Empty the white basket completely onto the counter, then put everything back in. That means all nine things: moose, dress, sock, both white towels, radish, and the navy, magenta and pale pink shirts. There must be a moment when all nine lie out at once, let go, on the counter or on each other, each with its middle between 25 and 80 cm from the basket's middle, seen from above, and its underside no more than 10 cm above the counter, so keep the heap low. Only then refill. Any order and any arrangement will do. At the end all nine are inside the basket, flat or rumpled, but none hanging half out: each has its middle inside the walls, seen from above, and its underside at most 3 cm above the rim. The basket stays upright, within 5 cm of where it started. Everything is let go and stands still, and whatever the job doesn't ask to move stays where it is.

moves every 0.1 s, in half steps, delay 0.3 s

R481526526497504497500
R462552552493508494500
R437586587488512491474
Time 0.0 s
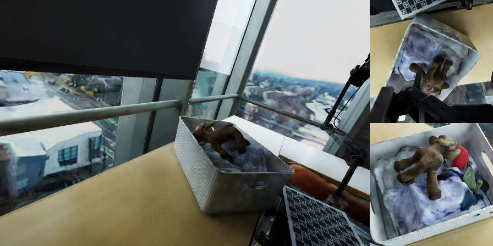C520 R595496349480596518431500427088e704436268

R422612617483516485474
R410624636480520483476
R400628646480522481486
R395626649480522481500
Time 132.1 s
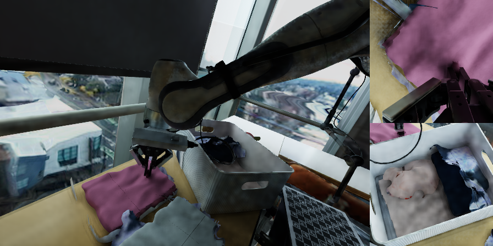C520 R496596369500600501401500484009e594475330

R506522500
R506522500
R506494500
R504468499
R504414499
R504364499
R507316496
R512288493
R521282491
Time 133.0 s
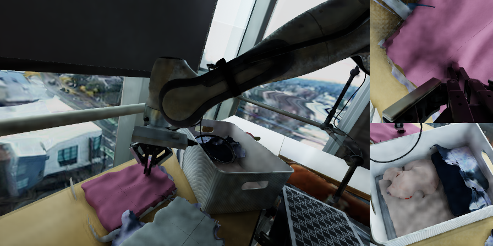C520 R495592369500600501401500485009e595473330

R527286490
R547298493
R564308499
R581316508498508500491
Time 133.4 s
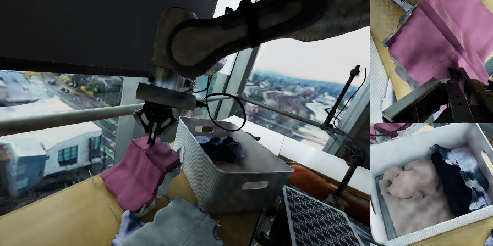C520 R494564370499600501401499485009e600461328

R596320512496516499491
R610326515496530499491
R618328515498540500491
R634348517498546500491
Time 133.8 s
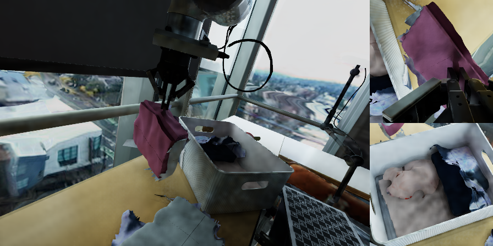C520 R499536372499600501401500488009e609448325

R647366516498548500491
R658430519498548501491
R664488520498546501491
R653566513498536501491
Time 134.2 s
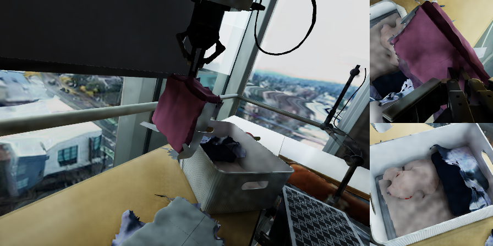C520 R513511376500600501400500507009e620437322

R636622509500526502491
R613660501500514502491
R596676497501506504491
R574678494
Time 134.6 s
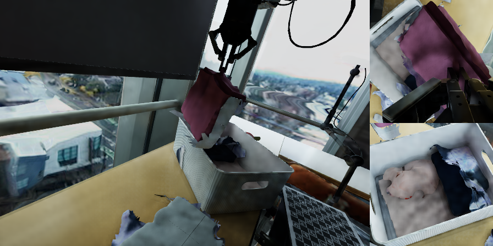C520 R533508383501600500404501529009e633428319

R560676492
R575658506
R593642523501496504491
R618624540501494504491
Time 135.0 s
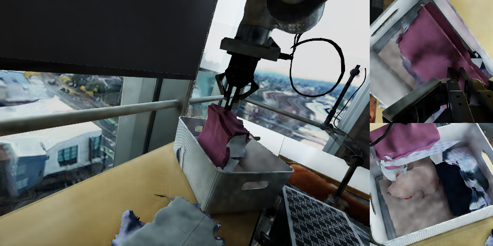C520 R546535384502600500406502535009e636427320

R632612547501494504491
R625604544501494504491
R613598536501492504491
R575594521501492504491
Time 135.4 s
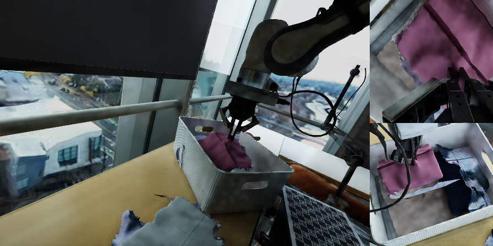C520 R559558388502600500407502536009e634429323

R545592509501492504491
R518580500501492504491
R503568497501492504491
R495542497501492504540
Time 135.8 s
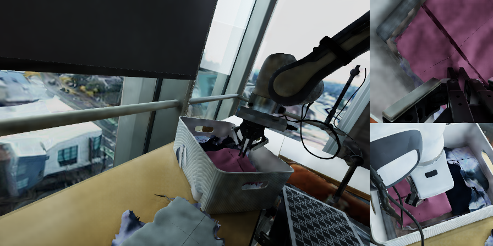C520 R576574394502600500407502537009e633432329

R492520498500492506540
R492502500500492506540
R493492502502492507537
R493490502503492505528
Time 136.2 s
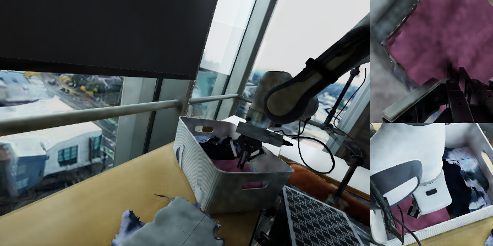C520 R578585394503600500407503536015e628436333

R496492501501492504518
R498492500501494504509
R500492498
R502492499
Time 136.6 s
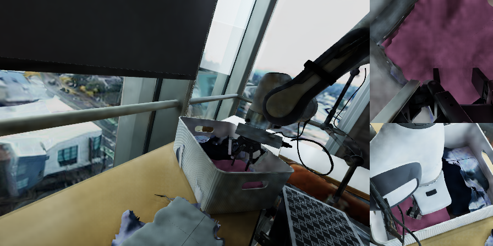C520 R577586394501600500406501535052e628436333

R503494495
R504496493
R504498493
R503500495
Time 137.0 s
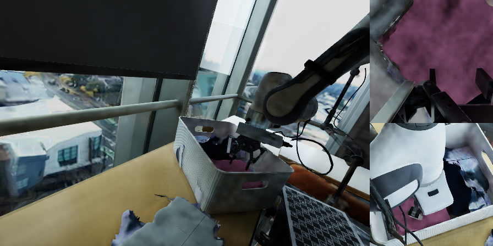C520 R576585395500600501406500533056e629436334

hold
hold
hold
hold
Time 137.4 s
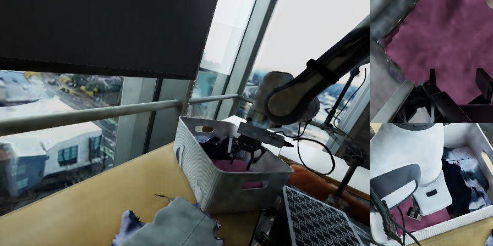C520 R577585394500600501406499533056e629436333

hold
R492462492
R486422482
R460392445499488498500
R439376406499480498500
R422378375499472496500
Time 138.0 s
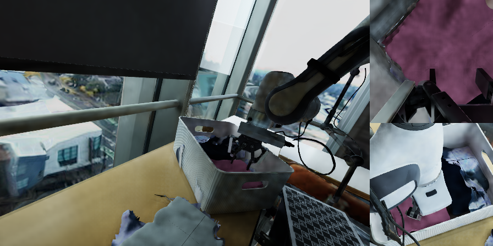C520 R576583394499600501406499533056e630435332

R415390359501470496500
R415406353501470494500
R416418357501470494500
R413436359502472492500
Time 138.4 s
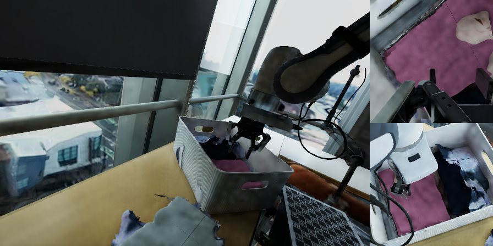C520 R565567382497600500402497521056e636428323

R409446362504472493500
R399474366504472493500
R393500366504472493500
R400548380504472493500
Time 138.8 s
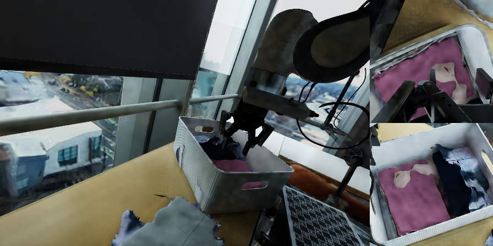C520 R551554359497600499400497503056e640424314

R403590393502472492500
R416618422502476492500
R425630446503478495500
R441614471503484497500
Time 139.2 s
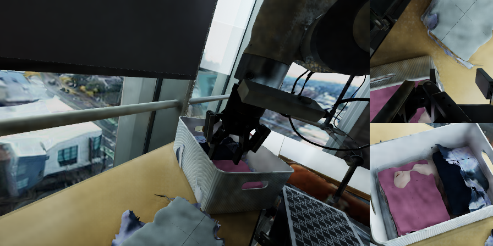C520 R537552336497600499401497486056e636425310

R452592486503488497500
R464556497505494497500
R470530505
R476512506
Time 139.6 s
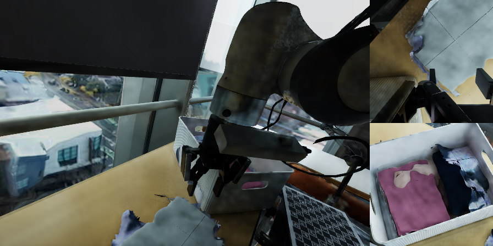C520 R530568325499600499403498475056e624431312

R480508505
R482508506
R486510505
R489510503
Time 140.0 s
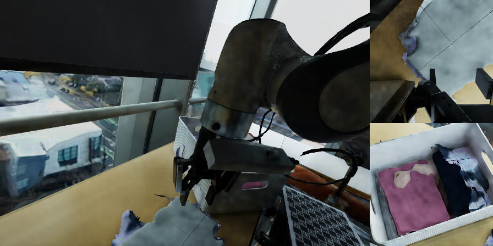C520 R528572325499600499404499473056e620434313

R493510504
R497508503
R500504502
hold
